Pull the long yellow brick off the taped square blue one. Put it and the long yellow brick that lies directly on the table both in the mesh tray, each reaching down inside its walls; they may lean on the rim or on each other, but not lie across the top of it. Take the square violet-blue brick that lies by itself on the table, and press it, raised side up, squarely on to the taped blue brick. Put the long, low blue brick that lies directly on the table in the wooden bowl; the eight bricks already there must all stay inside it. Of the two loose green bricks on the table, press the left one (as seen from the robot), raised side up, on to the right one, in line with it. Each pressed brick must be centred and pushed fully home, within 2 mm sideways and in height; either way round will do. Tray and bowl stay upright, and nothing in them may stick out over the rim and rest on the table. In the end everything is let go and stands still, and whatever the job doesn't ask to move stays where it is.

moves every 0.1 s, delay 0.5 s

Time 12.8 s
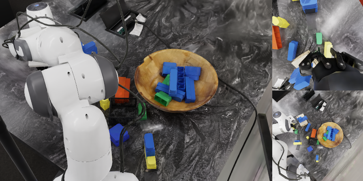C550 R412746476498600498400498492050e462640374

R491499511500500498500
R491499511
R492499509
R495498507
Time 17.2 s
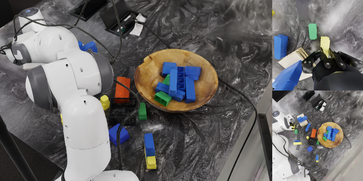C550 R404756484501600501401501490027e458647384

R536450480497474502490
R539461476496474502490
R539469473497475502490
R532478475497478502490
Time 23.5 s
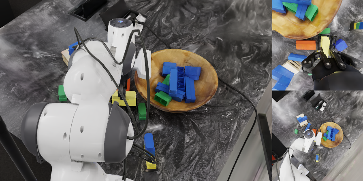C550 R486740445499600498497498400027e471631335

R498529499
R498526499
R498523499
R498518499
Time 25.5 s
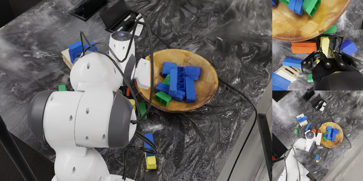C550 R485753447498600499497499400033e472631342

R460483473498496499500
R457485471498496498500
R456485470499497498500
R458486470499497498500
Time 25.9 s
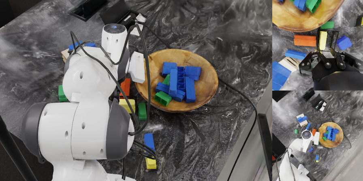C550 R479743445497600500502500400050e471631335

R458488470499497498500
R459489470499497498500
R460490471499497498500
R463492472499497498500
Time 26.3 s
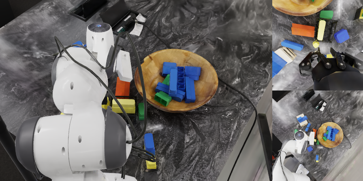C550 R466739441497600500509500400050e470631329

R468494475499498497500
R474496478499499497500
R480497480499500497500
R487497484
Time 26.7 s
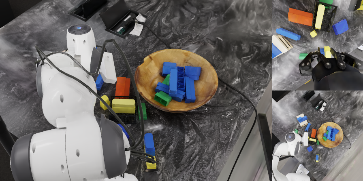C550 R453737435497600500516500401050e469632323

R491500486499501498500
R494502487
R494503488
R494504489
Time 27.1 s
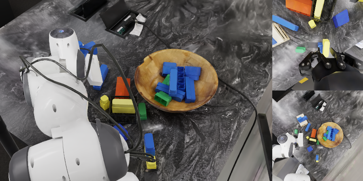C550 R442736430498600500522501402050e470633319

R494504490500502498500
R494504492
R495503493
R496502495
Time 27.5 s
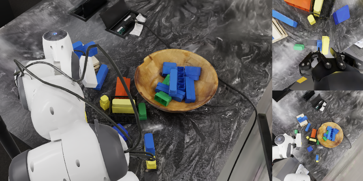C550 R438737428498600500523500403050e470633318

R498501496
R499500497
R500499497
R500499497
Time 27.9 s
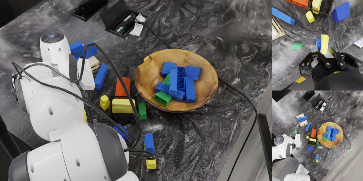C550 R436738426498600499524499403050e470633318

R500499497
R501499498
R502499499
R503499500
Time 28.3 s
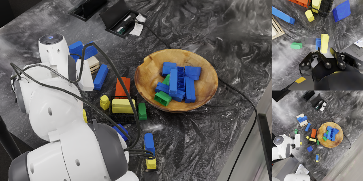C550 R436739426498600499524499403050e469633318

R503499501
R503500501
R503500501
R502501501
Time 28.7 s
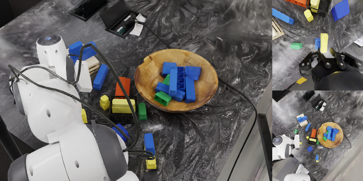C550 R435739425499600499522499402050e469633317

hold
hold
hold
R500508502500497499500
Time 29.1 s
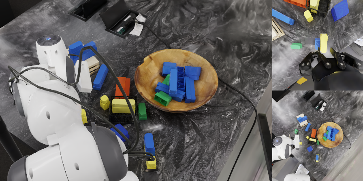C550 R435738425499600500522500402050e469633316

R500515504500496499500
R501520504500496499500
R501523504499496499500
R501520502499497499500
R501516501499497499500
R501510501
R501506501
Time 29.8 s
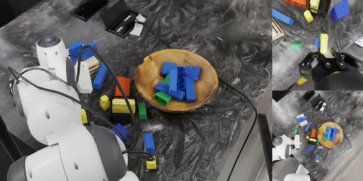C550 R435740425500600500522500402050e469633317

R501503502
R500502503
R500502503499498500460
R500502503499498500460
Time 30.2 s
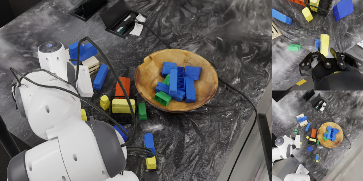C550 R436745425500600500523500403050e469633319

R500502503499498500460
R500501503500499500463
R500501502499499500473
R500501501499500500475
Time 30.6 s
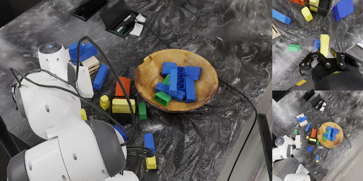C550 R436746424501600500523500403048e469633319

R500501501499500500475
R500501501499500500475
hold
hold
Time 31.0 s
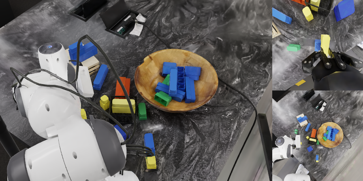C550 R436746425501600500525500403025e468633320

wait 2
R500498500
R500495500
R500491500
R500487500
R500482500
R500476500
R500471500
R500466500
R506461501501502501490
R512457502501504501490
R527464503501506500490
R538472502500508500490
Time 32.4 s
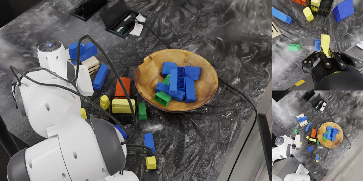C550 R436744425501600499525499403025e469633320

R537481501499507500490
R539487501499507500490
R541489501499506500490
R544491502499507500490
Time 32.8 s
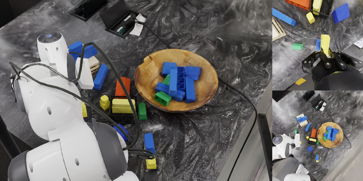C550 R437736427501600499523499403025e469633318

R532491500499505500490
R533493500499505500490
R534494501499505500490
R541495503499506500490
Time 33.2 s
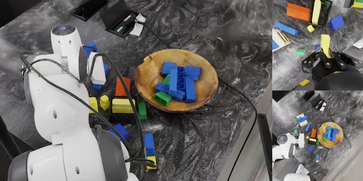C550 R449733430501600500516500401025e470633316

R532496502499505501490
R530498504499505501490
R526500505499505501490
R525501506499505501490
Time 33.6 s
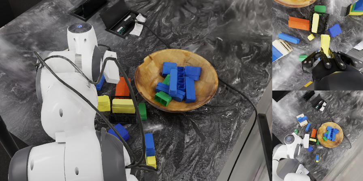C550 R460732432501600500511500401025e470633317

R523502507500505501490
R517501506500503500490
R512502506500503500490
R508503505
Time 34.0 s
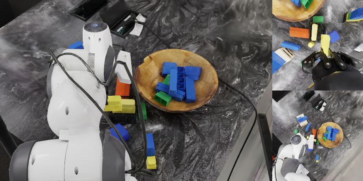C550 R471732433501600500505500400025e470633317

R507503505
R507504504
R507503504501502501490
R506504503
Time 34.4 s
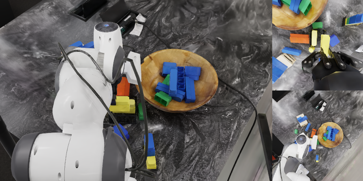C550 R478734434501600499501499400025e470633320

R506504503
R504502502
R502500501
hold
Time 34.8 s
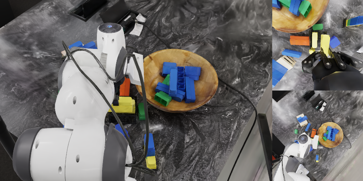C550 R481736435501600498500498400025e470632322

R500497500
R499497499
R499497499
R499498499
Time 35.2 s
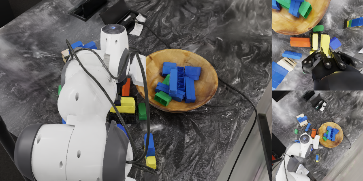C550 R483738435501600498499498400025e471632324

R499498499
R499498499
R499498499
R499499498
R499500498
R498501498
R498502498
R498502498
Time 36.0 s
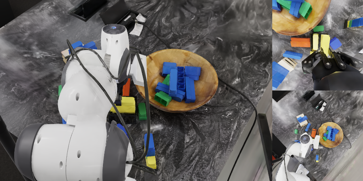C550 R483737436501600499498499400025e471632324

R498501498
R498501499
hold
hold
hold
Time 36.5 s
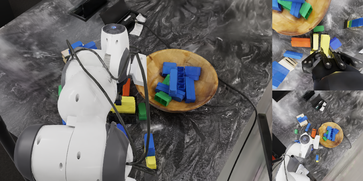C550 R483737436501600499498499400025e471632323

R499501503
R499502507
R499504507
R499506507
R499506507
R500506507
R500506506
R500505506
R500505506
R500505506
R500509506
R500513506
R500518504
R499523502
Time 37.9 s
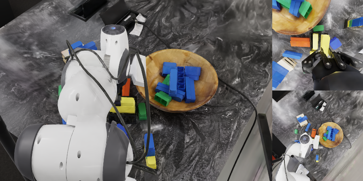C550 R482738436501600499499499400025e471632324

R499525501
R499526500
R499524500
R499521500
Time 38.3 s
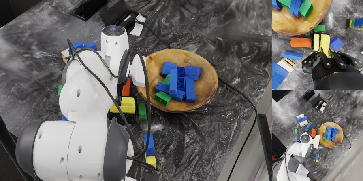C550 R483740437501600499499499400025e471631326

R500516500
R500512500
R499507500500501501514
R499503500500500501509
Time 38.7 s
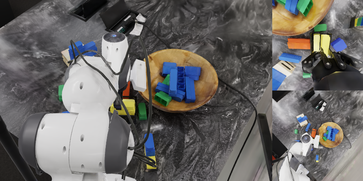C550 R483748437501600499499499400025e471631330

R499493501501500501509
R499484501
R499477500501502501500
R499470500501504502500
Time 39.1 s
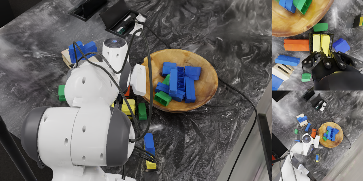C550 R483753437501600499499499400025e472631333

R502469496502512504500
R505471494503519505500
R510476491504524506500
R513481489504527506500
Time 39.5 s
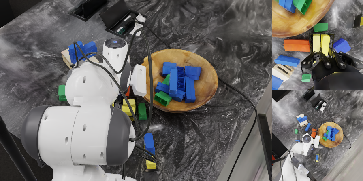C550 R483753438500600499498499400034e472631333

R515487486504528506500
R516490485504529506500
R516493486505529506500
R516494488506529506500
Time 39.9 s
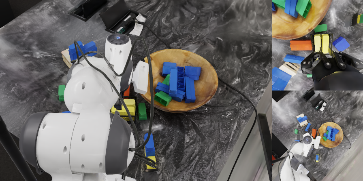C550 R484746439497600503488503401034e472631329

R516495489506529506500
R517496489506529506500
R517496489507530506500
R517497489507530505500
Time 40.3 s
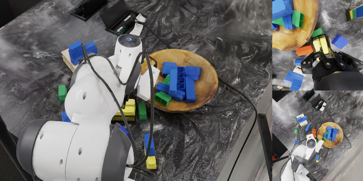C550 R488743437493599508463505407034e471632324

R516498488507529505500
R516498488506529506500
R516499489506529506500
R516499489506529506500
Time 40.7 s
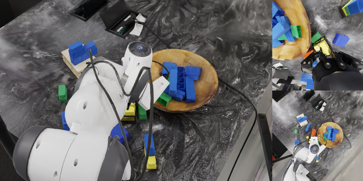C550 R493743436490598516439507421034e470633319

R516501490506529506500
R516502489506529506500
R511501491505521504500
R509501491505520504500
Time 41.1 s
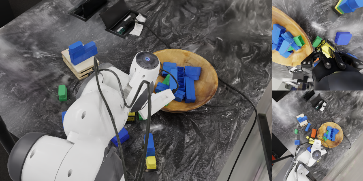C550 R499743434490596525419507441034e468634315

R507501493504518503500
R507502493504518503500
R505501494503514502500
R503503495502511502500
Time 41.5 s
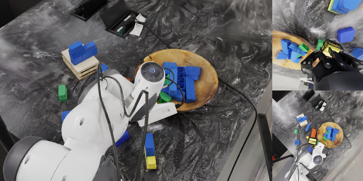C550 R504744433492594533406504465034e466635313

R502504495502510502500
R502505496502509501500
R503505496502509501500
R502504497501506501500
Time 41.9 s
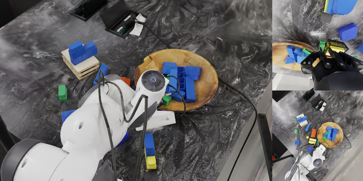C550 R506746431494593537402502481034e465635311

R500502498500504500500
R500500498e492500501
hold
hold
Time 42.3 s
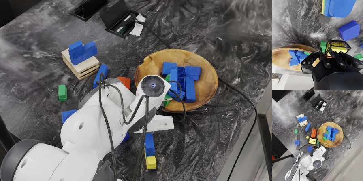C550 R507747431496592540401500490034e465635311

hold
hold
hold
hold
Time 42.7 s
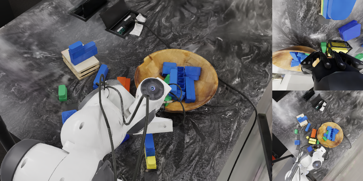C550 R508748430497591541400499493034e465635311

hold
hold
hold
hold
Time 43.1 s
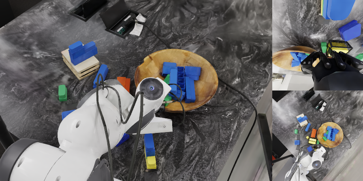C550 R508748430498592540400500494034e464635312

R499505501
R499511502
R499517504
R499522506
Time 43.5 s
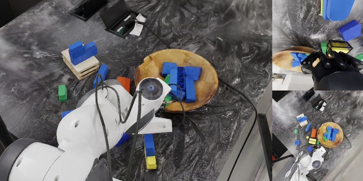C550 R508748430498592540400500494034e463635312

R499525508
R500525509
R501522511
R501520513
R500516515
R500512517
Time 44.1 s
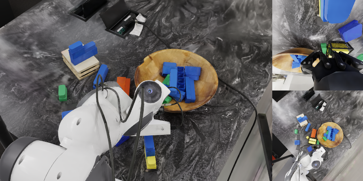C550 R507751430498591541400499496034e464634313

R501508518
R502506518
R503505515
R504505512
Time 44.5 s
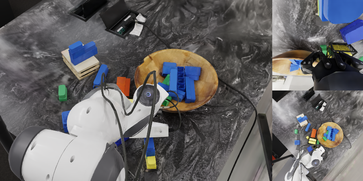C550 R506756431498591541400499497034e468633319

R504504509
R504504508
R504503507501498499466
R504503507501498499466
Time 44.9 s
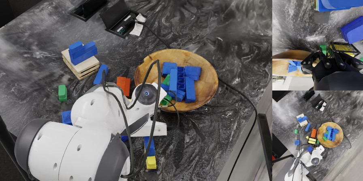C550 R505758434498591540400499496034e470632323

R504503506500498500469e502498513
R503503505500498500479e500498511
R502502503499499500489
hold
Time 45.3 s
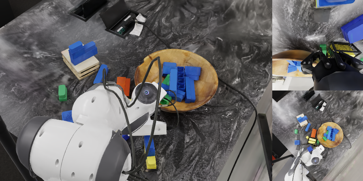C550 R505758435498591540400499496032e471632324

hold
R500499498
R500498498
R499498498
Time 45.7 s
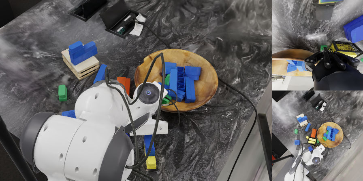C550 R506759436497591541400499495001e472631326

R498499498
R498498499
R498498499
R498498497
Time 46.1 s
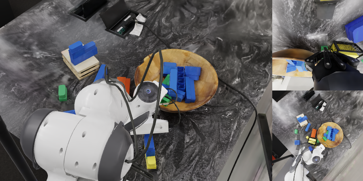C550 R506759437498591540400500494000e472631328

R498498495501499500500
R498498492
R498499489501498500500
R498500487501497500500
